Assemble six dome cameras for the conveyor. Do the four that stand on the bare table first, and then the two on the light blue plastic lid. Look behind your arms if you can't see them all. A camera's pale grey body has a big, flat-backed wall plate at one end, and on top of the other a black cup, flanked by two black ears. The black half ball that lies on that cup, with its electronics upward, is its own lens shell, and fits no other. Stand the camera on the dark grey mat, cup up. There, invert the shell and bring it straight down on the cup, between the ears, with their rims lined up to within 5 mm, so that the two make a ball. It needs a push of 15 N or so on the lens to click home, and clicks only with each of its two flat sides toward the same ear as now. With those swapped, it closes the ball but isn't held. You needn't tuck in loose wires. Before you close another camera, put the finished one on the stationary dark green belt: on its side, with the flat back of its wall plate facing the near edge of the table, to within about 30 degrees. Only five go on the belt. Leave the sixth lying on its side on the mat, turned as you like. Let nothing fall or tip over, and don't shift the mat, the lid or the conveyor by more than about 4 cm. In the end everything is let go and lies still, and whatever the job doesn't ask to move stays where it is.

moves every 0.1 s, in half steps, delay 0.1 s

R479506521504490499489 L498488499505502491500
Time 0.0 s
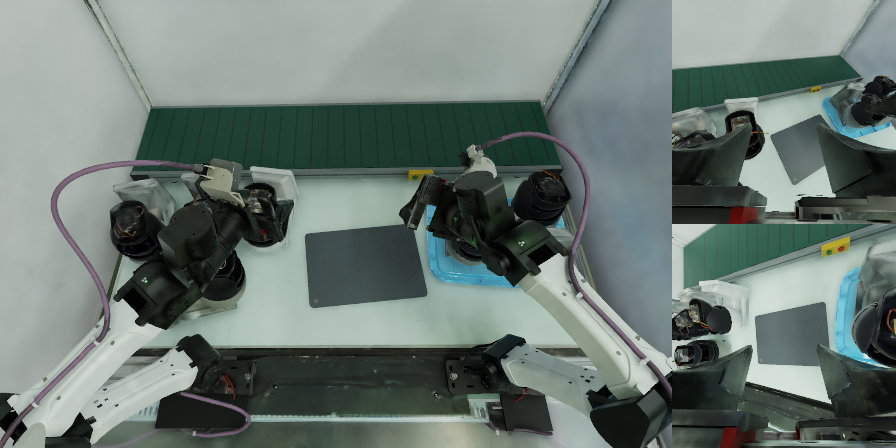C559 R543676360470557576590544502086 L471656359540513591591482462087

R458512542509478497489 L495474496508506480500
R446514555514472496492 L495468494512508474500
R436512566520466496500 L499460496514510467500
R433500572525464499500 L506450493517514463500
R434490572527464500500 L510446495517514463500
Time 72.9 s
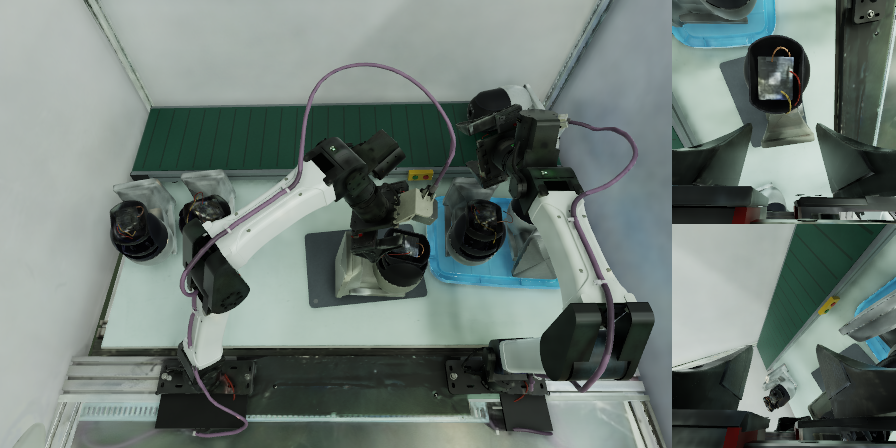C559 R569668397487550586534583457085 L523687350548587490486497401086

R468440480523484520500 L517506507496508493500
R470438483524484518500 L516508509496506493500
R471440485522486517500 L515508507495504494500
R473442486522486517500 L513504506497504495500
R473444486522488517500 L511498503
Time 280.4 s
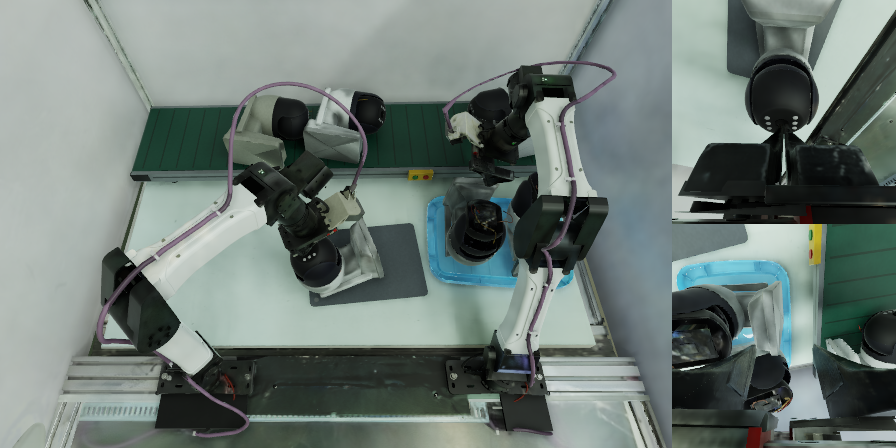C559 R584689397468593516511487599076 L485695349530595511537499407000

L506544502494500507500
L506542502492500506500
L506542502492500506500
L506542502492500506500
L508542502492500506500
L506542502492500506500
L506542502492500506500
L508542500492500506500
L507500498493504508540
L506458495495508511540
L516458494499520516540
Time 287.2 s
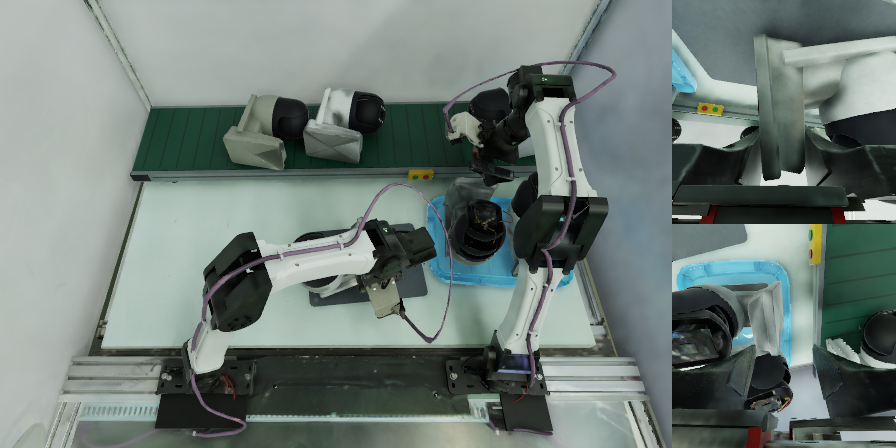C559 R584689397468593516511487599076 L515711360492590543405507469042

L501498498500498500460
L501476498
L501454498
L501432498
L492416500504498499490
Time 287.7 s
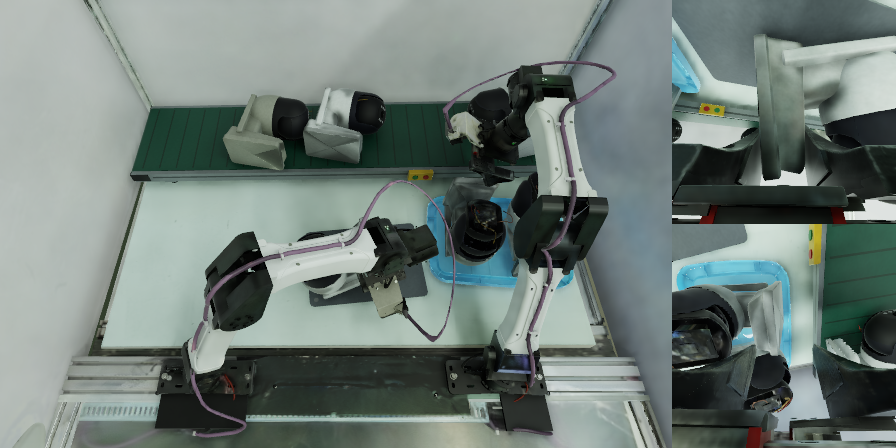C559 R584689397468593516511487599076 L517710359495591540406508468042

L466414502511490497490
L448422501514484496490
L437426502515480492490
L441424503517484493490
L439424507519484491490
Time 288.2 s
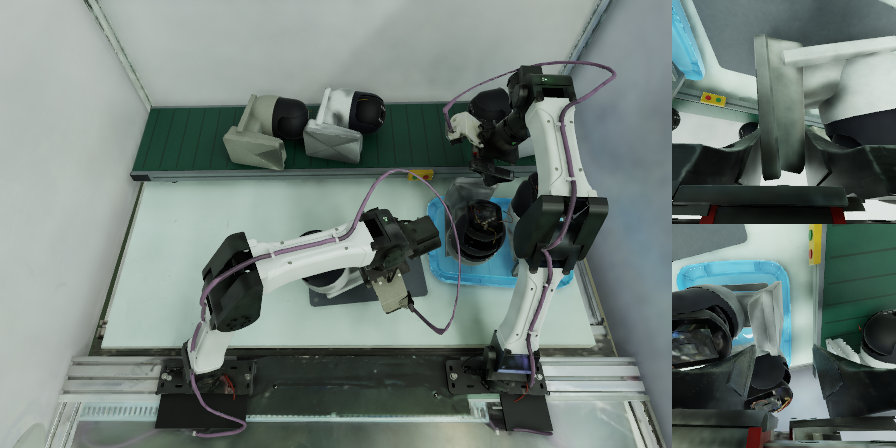C559 R584689397468593516511487599076 L517703359497592540408513464042

L445434509519484491490
L445444509519484491490
L452446513521484492490
L456444514522484490490
L460440515524486490490
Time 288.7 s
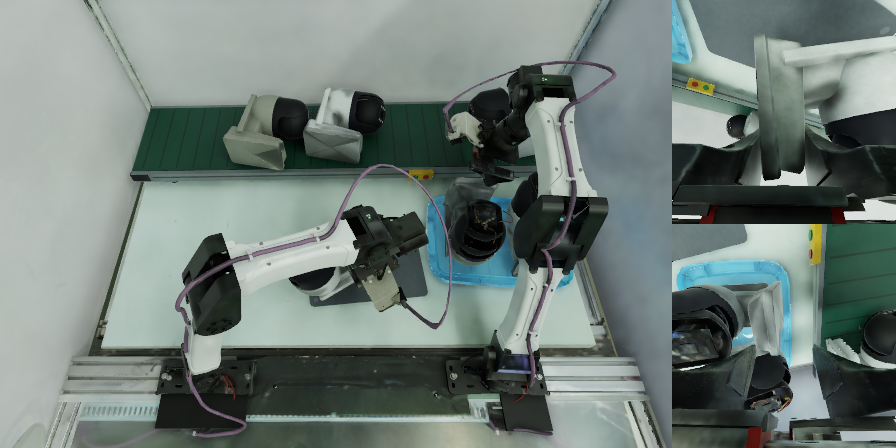C559 R584689397468593516511487599076 L511700358498591540411517457042

L459440517524486490490
L461442518523486492490
L466446517523488494490
L470450516522492496490
L473454515520494498490
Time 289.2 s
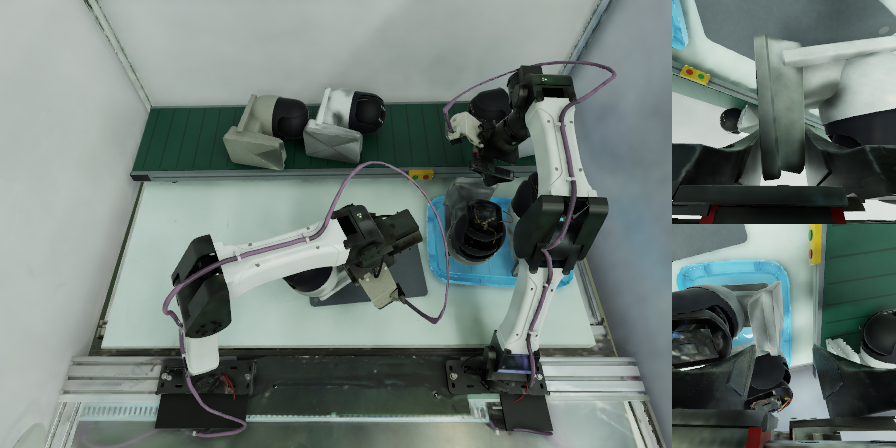C559 R584689397468593516511487599076 L508698358500591542414522453042

L473454515520496498490
L475452515520496498490
L477454514519496499490
L483466514516496501490
L488484511510496503490
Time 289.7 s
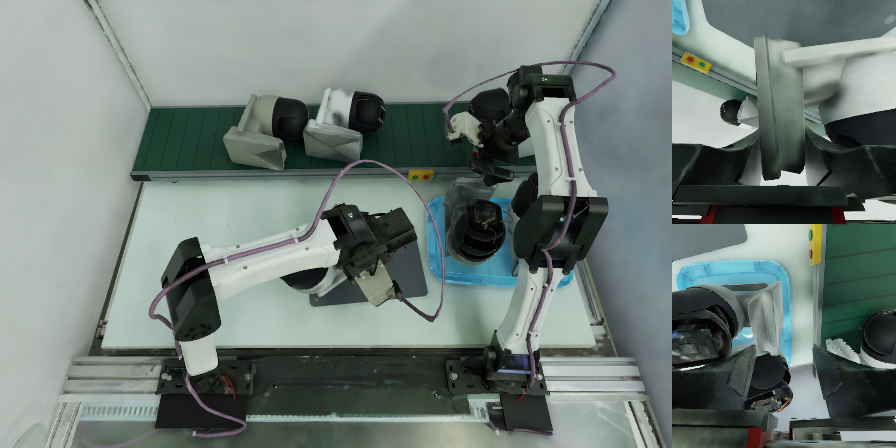C559 R584689397468593516511487599076 L506693359502588547416527453042

L494500507505498506490
L497506503
L500508500
L501508498
L501508498
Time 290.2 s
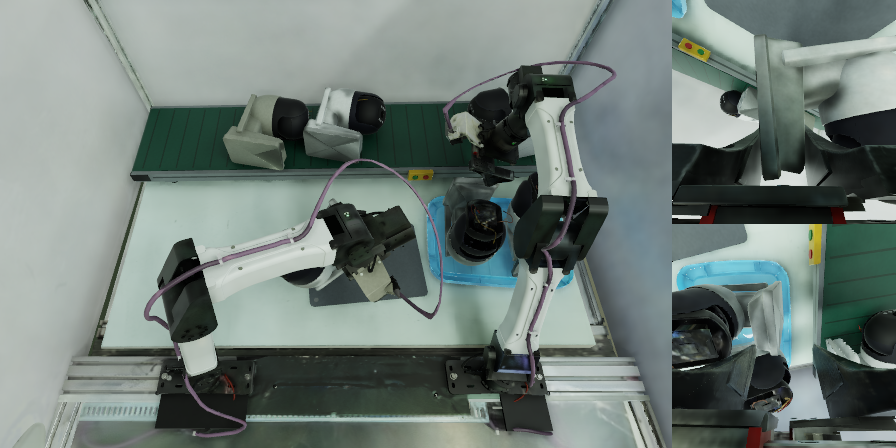C559 R584689397468593516511487599076 L505691360500586551416528453042

L502508499
L502508499
L502508499
L504508499
L504506499
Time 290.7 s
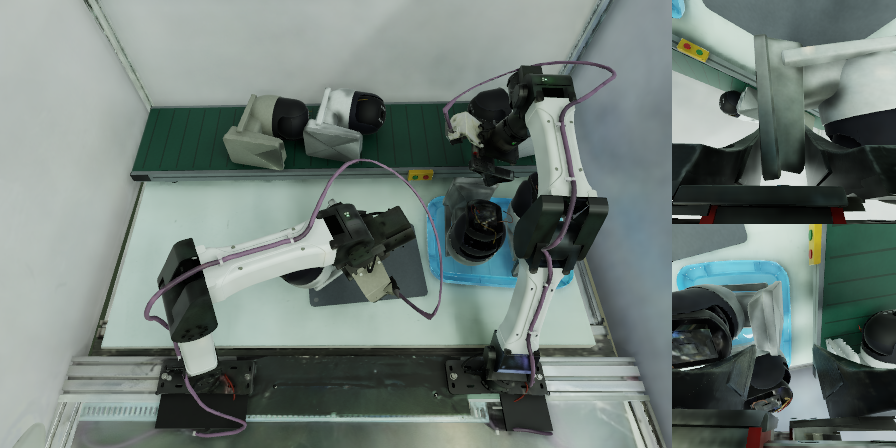C559 R584689397468593516511487599076 L505691360500586551416528453042

L504506499
hold
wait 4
L479484500506490487490
L456470501511478476490
L435456501518468468490
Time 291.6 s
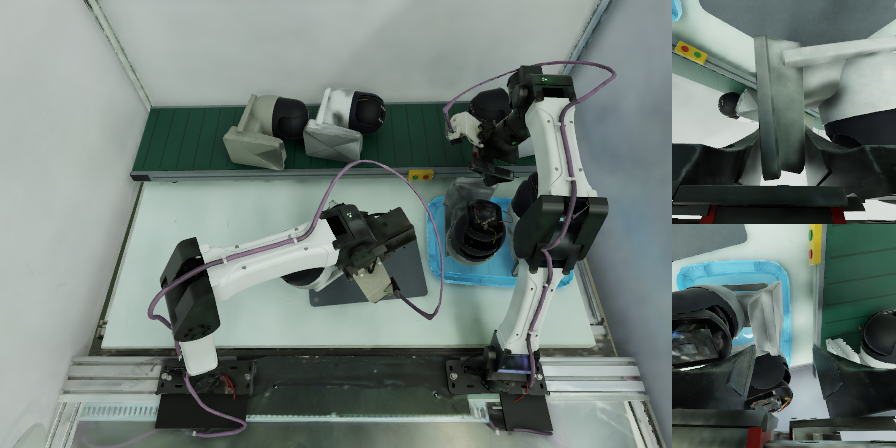C559 R584689397468593516511487599076 L504692360499586550417527452042

L421434506525460459490
L419422511528456454490
L421424514531456453490
L425434515530456455490
L426442517530456457490
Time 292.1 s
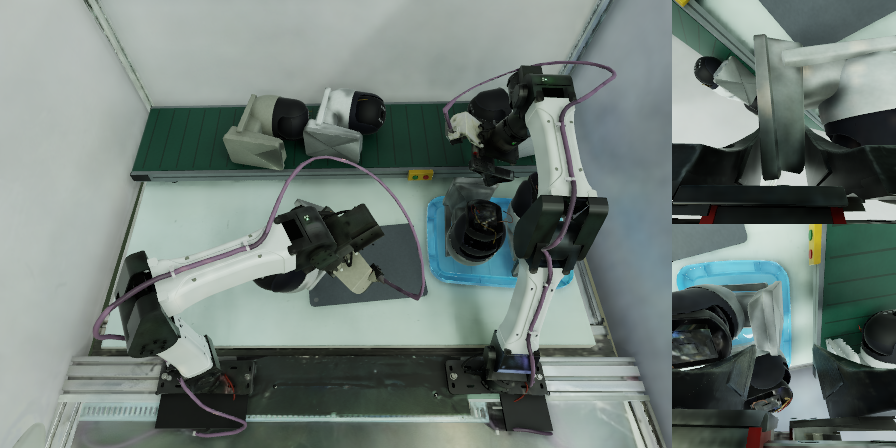C559 R584689397468593516511487599076 L490684359503581559435547440042

L429442520530456455490
L430440525531454453490
L431438527533454453490
L432438532535456454490
L435440537537456455490
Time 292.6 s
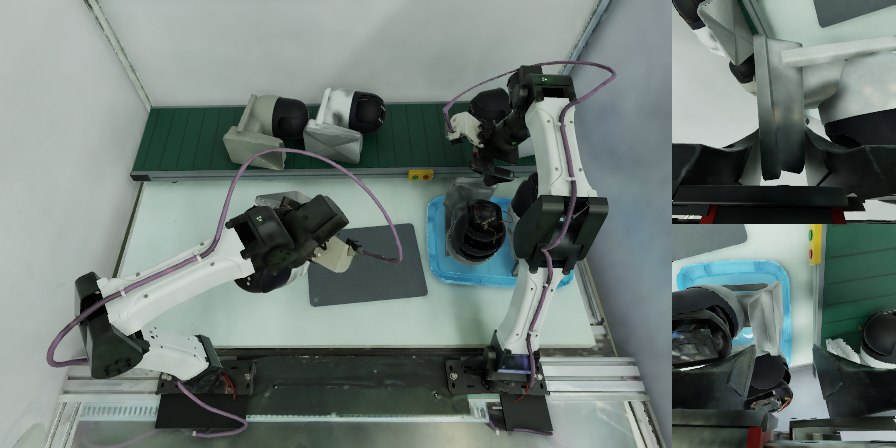C559 R584689397468593516511487599076 L475676361502571570463565434042

L435442541537456453490
L438438546539458453490
L441438551542458452490
L443436556543460452490
L444434561544460451490
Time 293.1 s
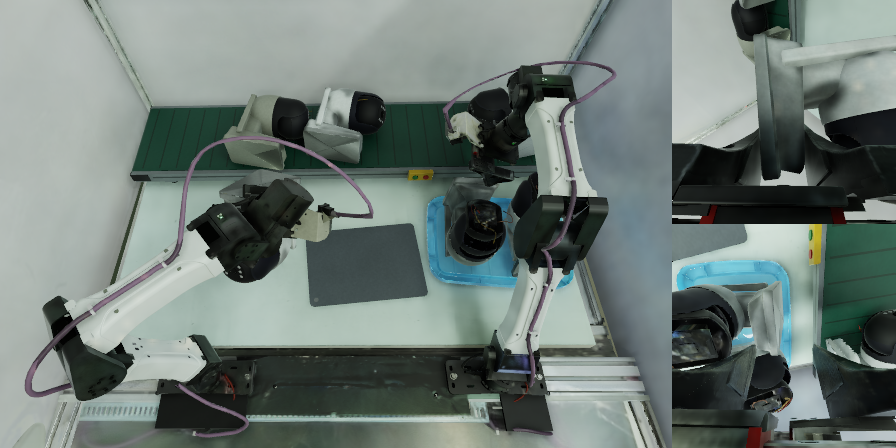C559 R584689397468593516511487599076 L460669367494560579492579439042

L446432567546460451490
L449428572550460450490
L451428579552462451490
L454426582554462452490
L474436567548472458490
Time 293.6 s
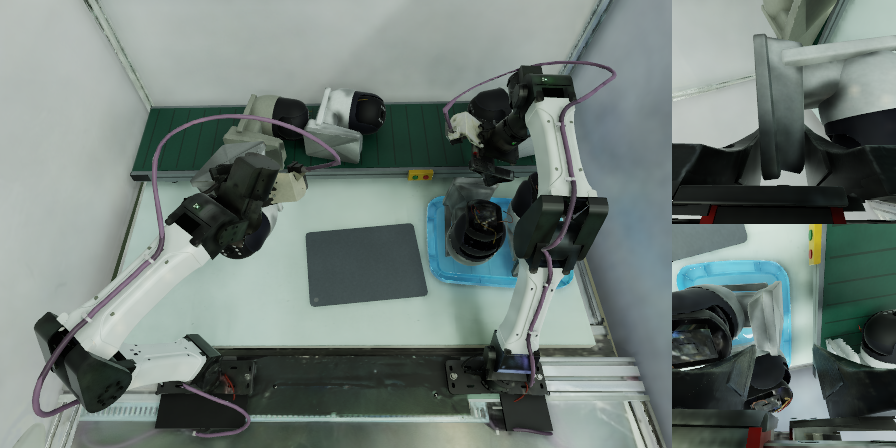C559 R584689397468593516511487599076 L446663377482549585520587455042

L476436572548474460490
L478434579549474461490
L483436572547478462490
L474424580554474460490
L471408583559474457490
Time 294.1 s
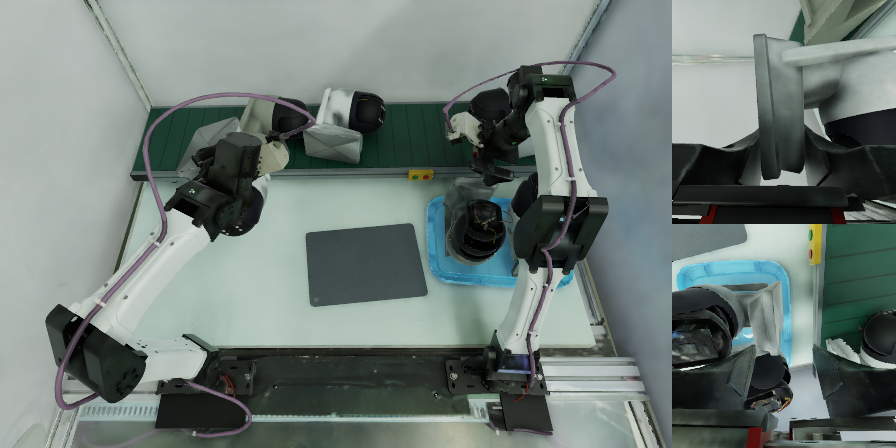C559 R584689397468593516511487599076 L437662386470542586535588469042

L480404575558478459490
L470398581563474458490
L468398580565472459490
L476406572560478461490
L468402578564474461490
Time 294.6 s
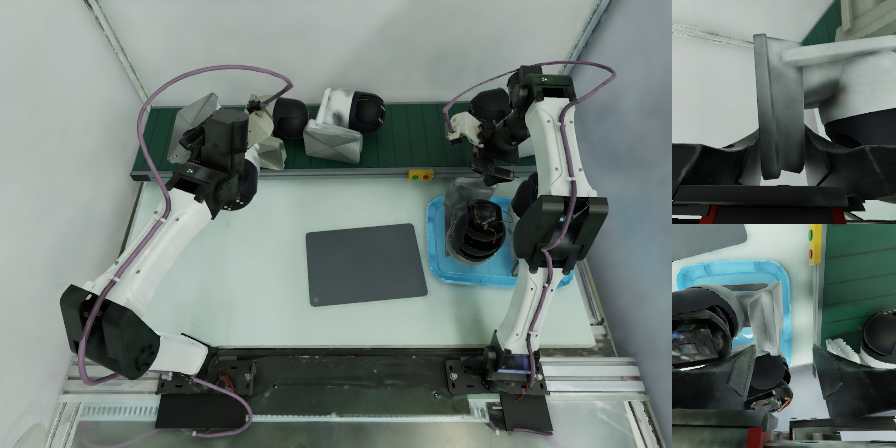C559 R584689397468593516511487599076 L430658397460535585548587487042

L464400579566472459490
L473402569563478463490
L466402573568472462490
L459404573570470461490
L471408562565478465490
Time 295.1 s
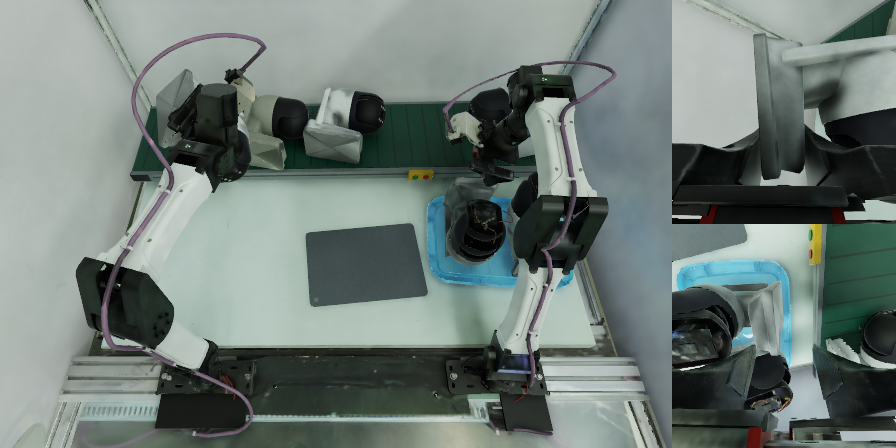C559 R584689397468593516511487599076 L422654406448529581556582507042

L463412568568474462490
L459418567570470462490
L454424576573464457490
L447438578574460455490
L446458569572460455490
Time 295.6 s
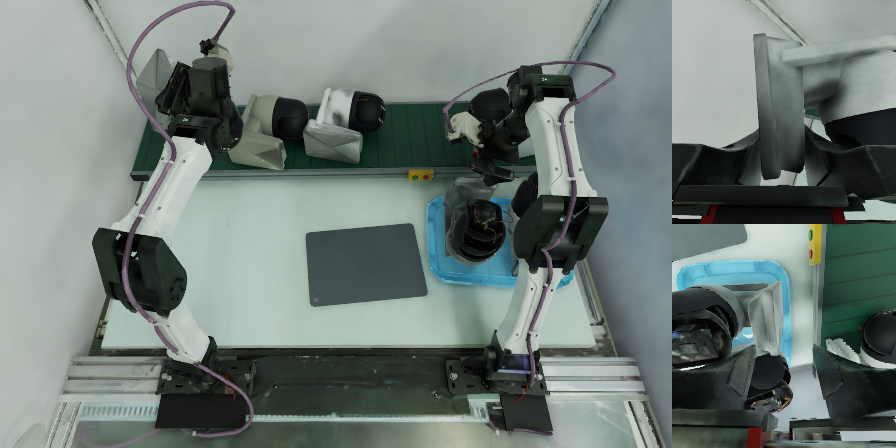C559 R584689397468593516511487599076 L413652417435523573562572532042

L448470564571460457490
L450488554570460456490
L453500551568458456490
L470486539561470464490
L473494534560470466490
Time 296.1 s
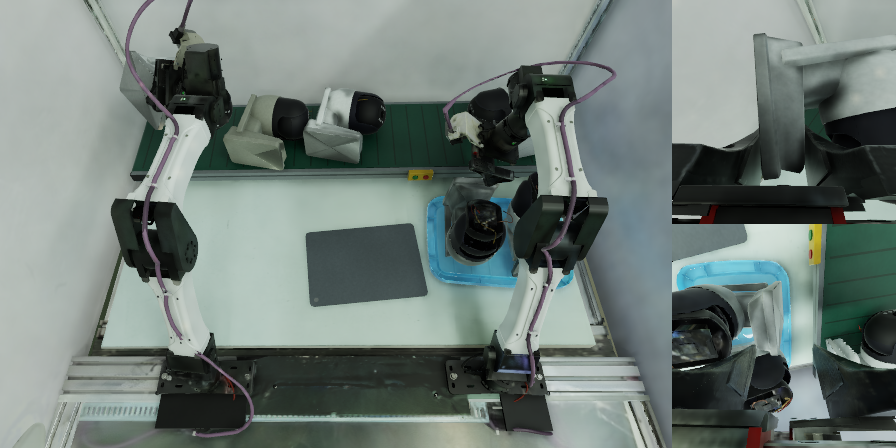C559 R584689397468593516511487599076 L403660427422524558560554559042

L474504530558470467490
L476500530559470470490
L474514532558470467490
L470528529555468469490
L471534527555468469490
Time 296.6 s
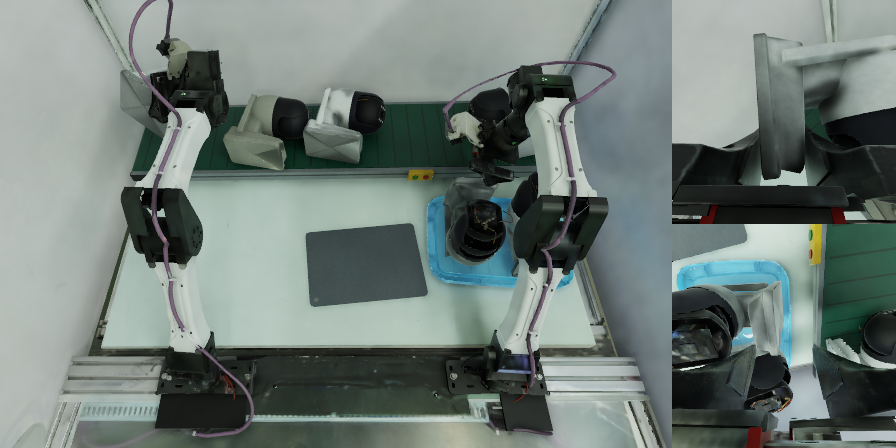C559 R584689397468593516511487599076 L398671429417530547555541572042

L470538529555466469490
L470540531555464469490
L472534531555466470490
L478512531553472476490
L483504528550476480490
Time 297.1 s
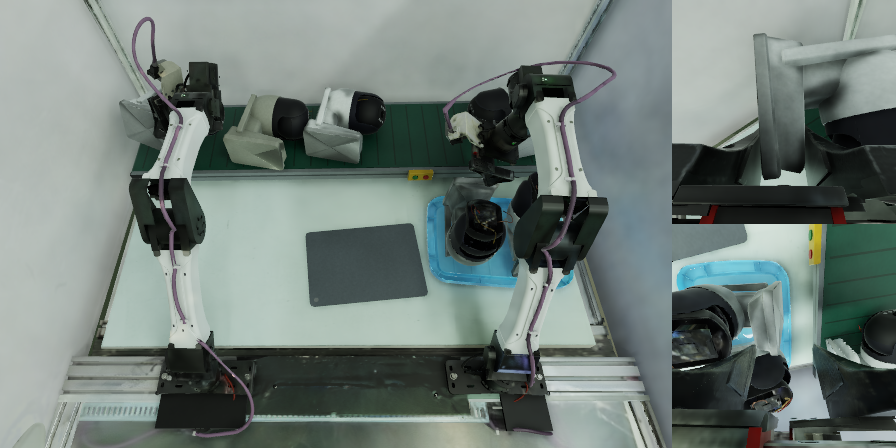C559 R584689397468593516511487599076 L393689430414539534546528584042

L486494531549478481490
L489490536549480483490
L489490536548482485490
L490490534544484486490
L490486533541486487490
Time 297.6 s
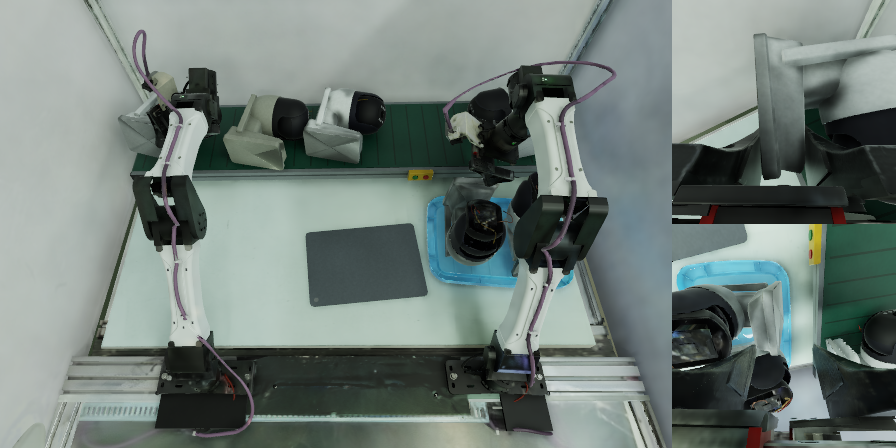C559 R584689397468593516511487599076 L391696430414543527538520590042

L492482535541488487490
L493480536541490487490
L493478536541490489490
L493478538541490489490
L493474538538490491490
